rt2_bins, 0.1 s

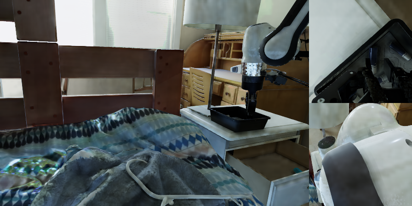R 518 -184 111, -4 -10 -99, -39 92 -7, 26. Camera 280 671 359, 63 -73 -25, -75 -66 4

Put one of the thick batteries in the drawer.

0 128 128 126 128 128 128 180
